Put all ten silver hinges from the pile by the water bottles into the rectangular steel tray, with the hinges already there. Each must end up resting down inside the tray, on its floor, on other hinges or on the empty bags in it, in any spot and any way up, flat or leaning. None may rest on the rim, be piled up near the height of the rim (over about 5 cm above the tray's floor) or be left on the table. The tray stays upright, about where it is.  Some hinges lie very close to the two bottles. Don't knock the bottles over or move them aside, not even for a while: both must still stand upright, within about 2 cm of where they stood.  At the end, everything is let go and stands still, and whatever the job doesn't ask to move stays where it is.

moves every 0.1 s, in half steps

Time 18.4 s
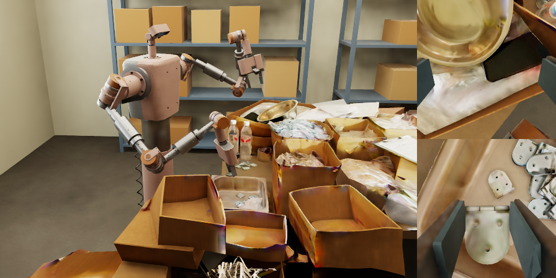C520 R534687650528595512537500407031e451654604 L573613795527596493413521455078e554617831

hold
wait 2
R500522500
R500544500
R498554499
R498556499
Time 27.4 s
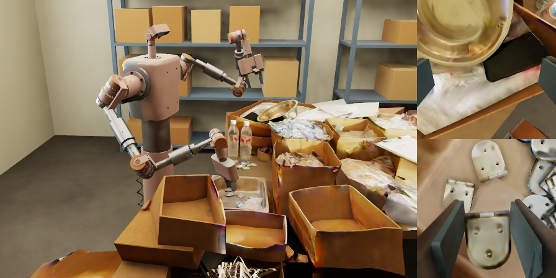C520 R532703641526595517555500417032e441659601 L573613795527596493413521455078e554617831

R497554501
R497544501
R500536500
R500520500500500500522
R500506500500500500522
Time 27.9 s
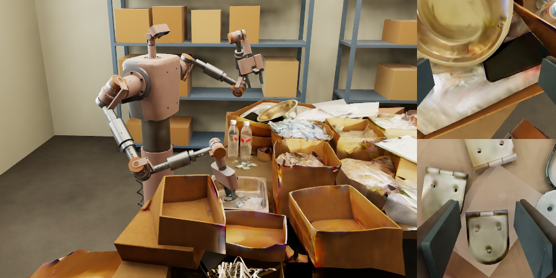C520 R532712641526595517555500416046e438661602 L573613795527596493413521455078e554617831

R500500500500500500514
hold
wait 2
R501468503
R501438505
R510420525
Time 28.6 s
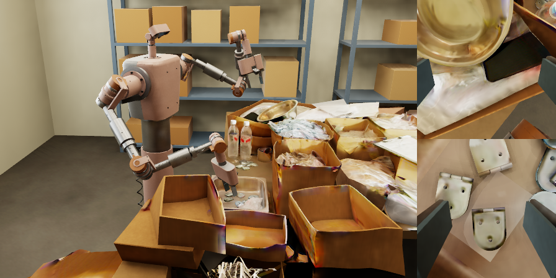C520 R532706641526595517555500416053e439660602 L573613795527596493413521455078e554617831

R515416544
R517416557
R518418560
R518418563
R516420561
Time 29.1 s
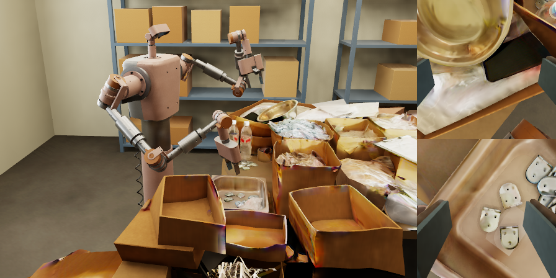C520 R536683656526595517555500416053e454654608 L573613795527596493413521455078e554617831

R510452537e536490533
R504484512e511502521
hold
hold
hold
R511508521503500499500e508502514
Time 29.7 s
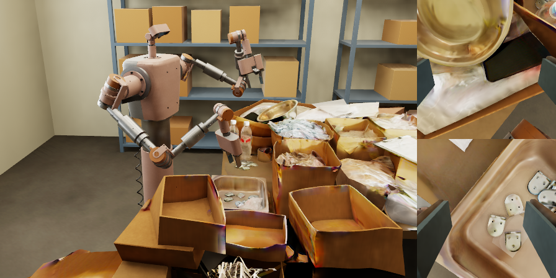C520 R537679660527595517555500417053e460652614 L573613795527596493413521455078e554617831

R541528579507498497500e521508550
R569550652511494493500e538514596
R579568717514492492500e546514633
R572572752513490489500e541508656
R551566763509488485500e530502663
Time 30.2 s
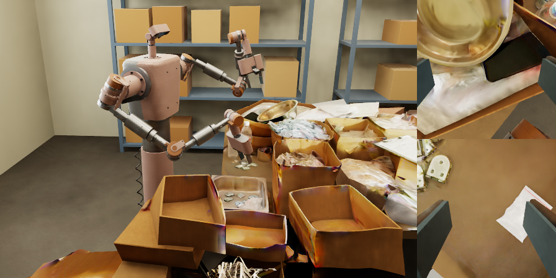C520 R555693707534590528559503420053e468654639 L573613795527596493413521455078e554617831

R526554745507488485500e515496652
R508536699504488486500e506492625
R498518627503490490500e499492579
R495508551e499496532
R499504509
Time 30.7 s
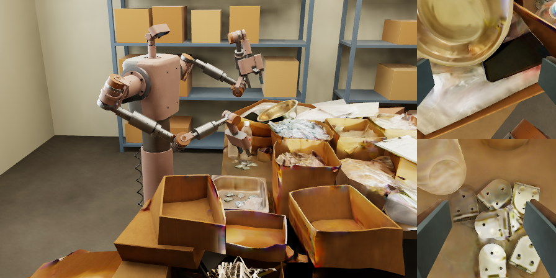C520 R557700743538586534566501425053e470653662 L573613795527596493413521455078e554617831

hold
hold
hold
R504518498
R507536497
R504542498
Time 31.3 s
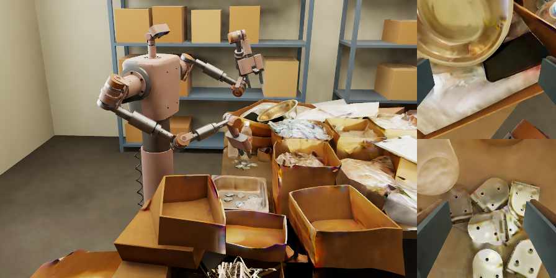C520 R558703742539586534565500424053e469653662 L573613795527596493413521455078e554617831

R502544497499502502500
R501538498e505496496
R498532499
R500520500
R500514500
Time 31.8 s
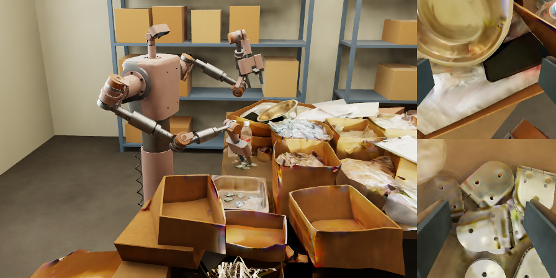C520 R559712742539586533565500424053e469654662 L573613795527596493413521455078e554617831

R500506500500498500460
R500502500500498500460
R500500500500500500460
R500500500500500500460
R500500500500500500460
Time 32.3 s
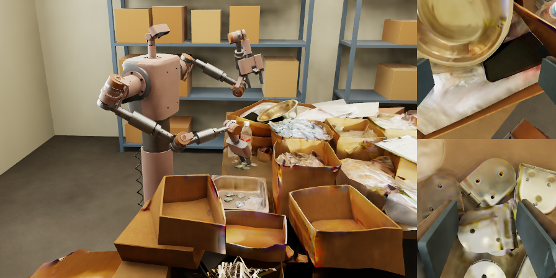C520 R559712742539586534565500424042e469654661 L573613795527596493413521455078e554617831

R498470499
R499440495
R496422476
R490416459
R488418446
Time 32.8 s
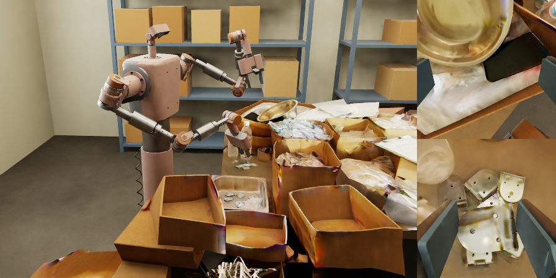C520 R557699737538586533565501424042e471652656 L573613795527596493413521455078e554617831

R489420442
R487422441
R488424439
R488422439
R487422441
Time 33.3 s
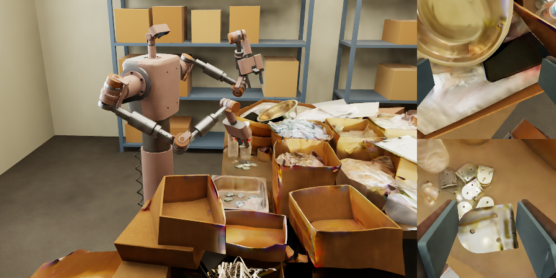C520 R553677721538586533565500424042e474649643 L573613795527596493413521455078e554617831

R487422441e505488473
R486422438e505488477
R493454465
R502484489
hold
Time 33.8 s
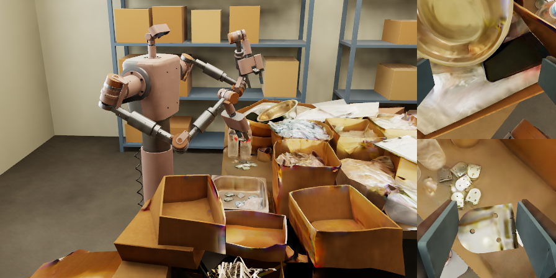C520 R551665711539586533565500424042e474647636 L573613795527596493413521455078e554617831

hold
R500510481499502502490e495504490
R500534430498506503490e477518460
R496562364498510508490e452532424
R484586307495516511490e428540395
R463600272493520515490e405540379
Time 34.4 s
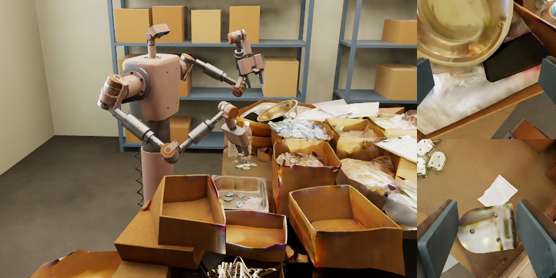C520 R550676687536589529560501420042e466652624 L573613795527596493413521455078e554617831

R440602255491520515490e386534375
R421592265489518514490e379524384
R413574293490516513490e384512402
R423554338491512511490e405502426
R449530399494508506490e438498455
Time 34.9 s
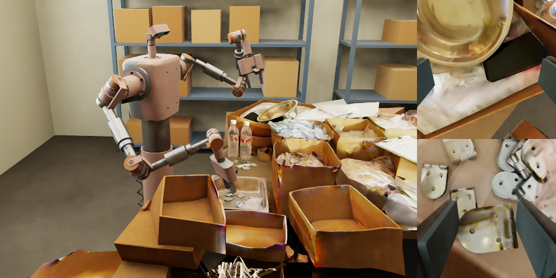C520 R530698629528595516548501412041e437657596 L573613795527596493413521455078e554617831

R479510461e475500483
R495502492
hold
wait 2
R500520500
R500538500
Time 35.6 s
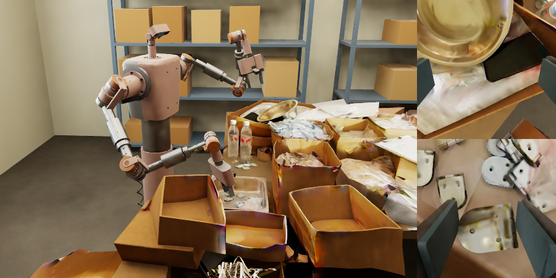C520 R529701627528595515547500412041e433658595 L573613795527596493413521455078e554617831

R497546501
R498546499
R498540499
R497532501
R497518501499500502514
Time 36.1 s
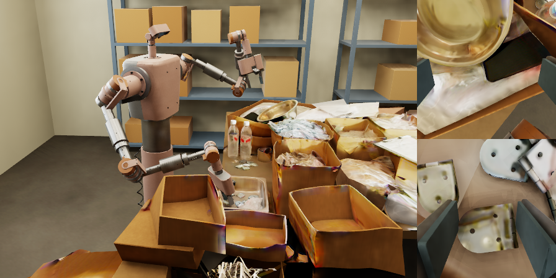C520 R528710627528595515547500412043e430660596 L573613795527596493413521455078e554617831

R500506500499500502512
R500500500500500500507
hold
hold
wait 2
R501472503
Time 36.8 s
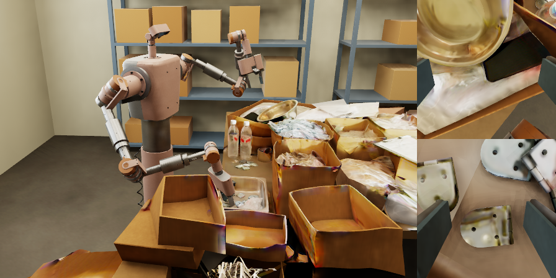C520 R528710627527595515547500412053e431660597 L573613795527596493413521455078e554617831

R501444505
R505424522
R509418538
R511420551
R512424557
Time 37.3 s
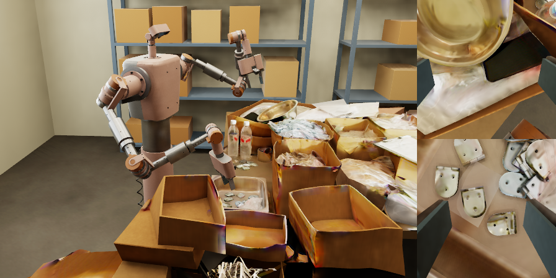C520 R529694634527595515547500412053e439657597 L573613795527596493413521455078e554617831

R513426559500498500494
R513424559500498500494
R513424559
R512424561
R509454536e534492528
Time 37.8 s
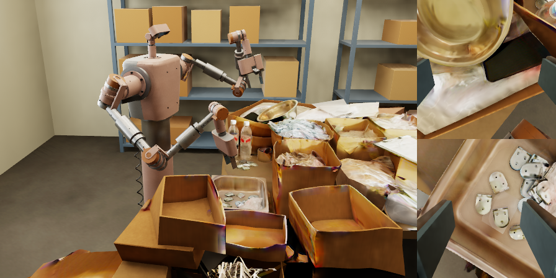C520 R532673650527595515548500412048e454651604 L573613795527596493413521455078e554617831

R504486512e508504517
hold
hold
hold
R509508520e504504512
R533534576503498499500e520514547
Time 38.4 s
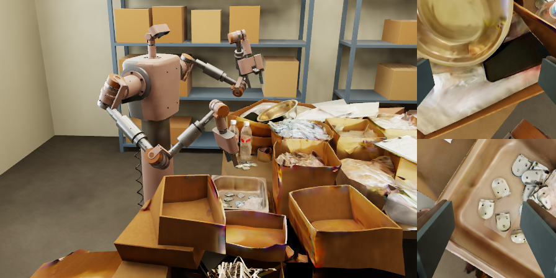C520 R533673651528595515547500412048e456651607 L573613795527596493413521455078e554617831

R555566648507496500500e537524593
R560588710508492498500e544528632
R551594751507488497500e543524657
R529588764503486495500e535514666
R509570744501486491500e519506657
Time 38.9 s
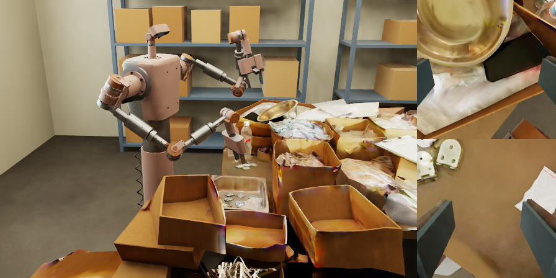C520 R547693704529593522553503415048e467656640 L573613795527596493413521455078e554617831

R494546698499488490500e509500627
R490524628499490495500e504496582
R495510551e501496533
R498502511
hold
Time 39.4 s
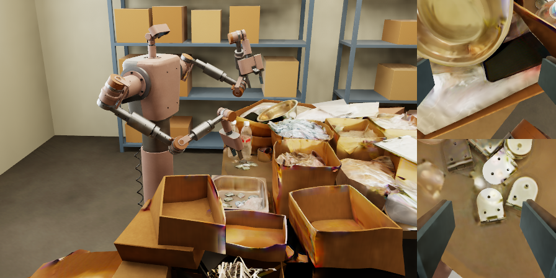C520 R546700733532592524559501419048e467656658 L573613795527596493413521455078e554617831

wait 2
R504520498
R505540496
R505550496
R504552498
R501544498e496504491
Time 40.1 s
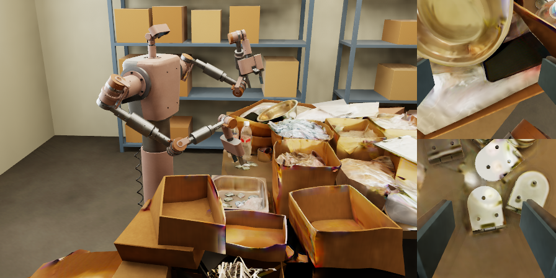C520 R547709732532592524559501419048e466658658 L573613795527596493413521455078e554617831

R498536499e497502489
R499524497
R500514500
R504506505
R510502506
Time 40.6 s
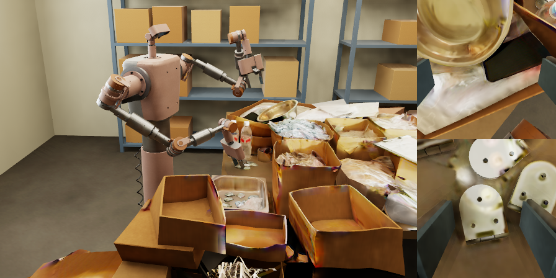C520 R549714732533591524559500419048e466658658 L573613795527596493413521455078e554617831

R505502503500502500460
R500502500500502500460
R499502502500500500468
R500502500500500500468
R500500500500500500468
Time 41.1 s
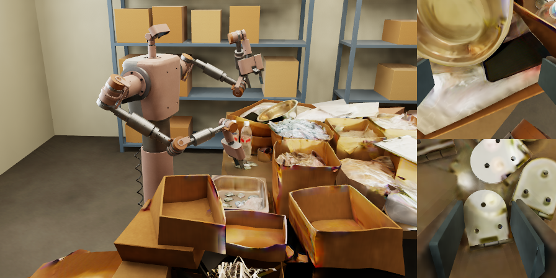C520 R549714733533591524558500419034e466658658 L573613795527596493413521455078e554617831

R498468496
R497436493
R496418472
R493412454
R490414443
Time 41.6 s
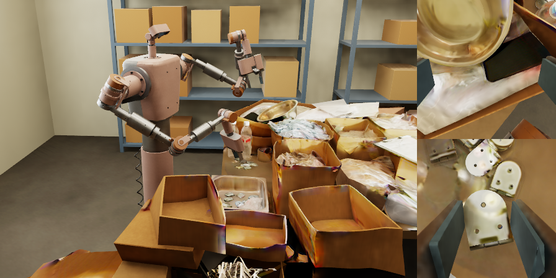C520 R546698725532592523558500419034e469655652 L573613795527596493413521455078e554617831

R491416438
R489418437
R488418434
R490416435
R489416437
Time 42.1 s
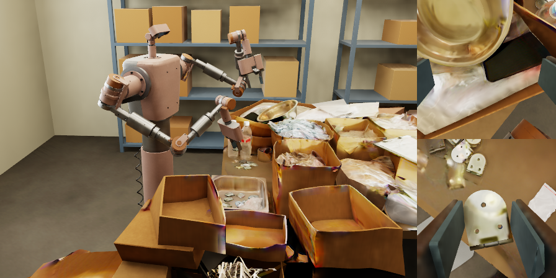C520 R543679711532592523558500419034e471651641 L573613795527596493413521455078e554617831

R494450464
R502484489
hold
hold
R501508475499502502490e495502485
R502530405493506508490e482506449
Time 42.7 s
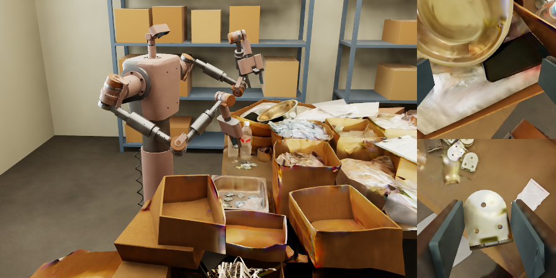C520 R542674702532592522558500418034e471649634 L573613795527596493413521455078e554617831

R494554321488512516490e463510407
R476568254485518524490e441510373
R452568216484522526490e421506356
R426554217487522525490e407500360
R411538242488520523490e404492376
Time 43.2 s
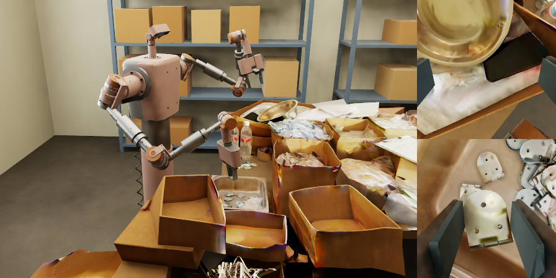C520 R531689638514599506545499411033e455651605 L573613795527596493413521455078e554617831

R416522299491516518490e419488406
R442510376495510511490e446490442
R476504450497504505490e479494478
R496500491
hold
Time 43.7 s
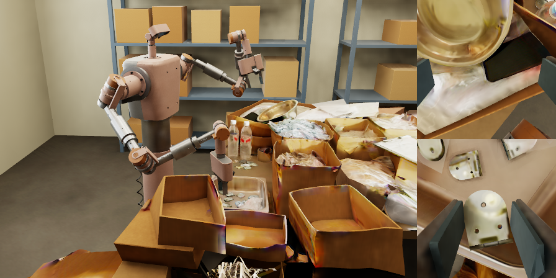C520 R521692616506600502540500408033e444650593 L573613795527596493413521455078e554617831

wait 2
R500522500
R500542500
R499552502
R500552500
R498552499
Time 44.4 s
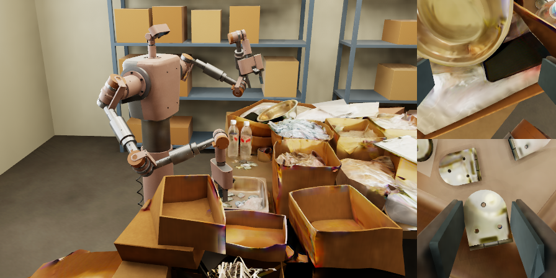C520 R521701616507600502540499408033e442652594 L573613795527596493413521455078e554617831

R497550501
R497542501
R499534502
R500518500502500501514e495512511
R500506500502500501514
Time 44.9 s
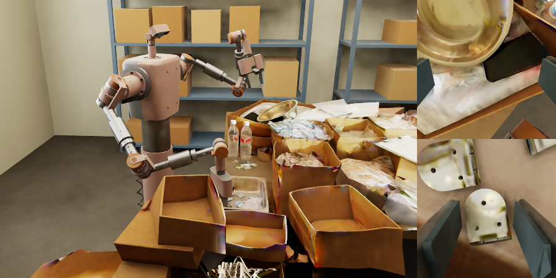C520 R521710616506600503541500409038e439656596 L573613795527596493413521455078e554617831

R500500500501502498508
hold
hold
hold
R501462505
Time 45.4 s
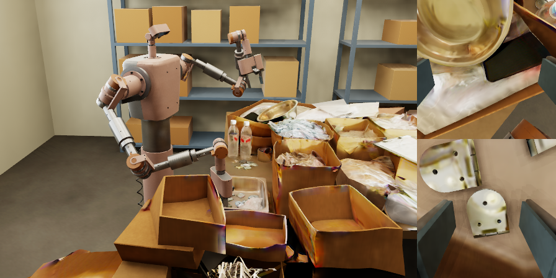C520 R521709616506600503540500408047e440656597 L573613795527596493413521455078e554617831

R503426511
R514408534
R521406555
R523406566
R524408568
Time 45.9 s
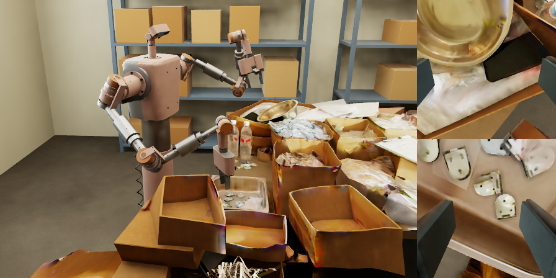C520 R524687627506600503539500408047e451650600 L573613795527596493413521455078e554617831

R526408569e572476551
R525408571e572474558
R515446544
R506484513
hold
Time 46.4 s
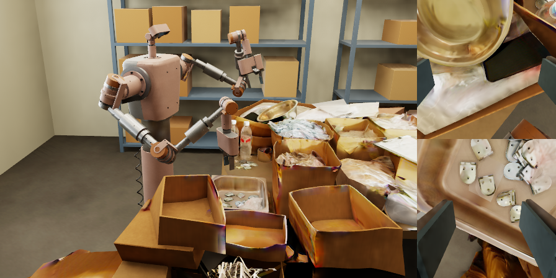C520 R528672639507600503540500409047e463645608 L573613795527596493413521455078e554617831

hold
hold
R509506512e505502508
R530524546502500497500e513508529
R556546593505500491500e521518557
R573564638506500487500e528524585
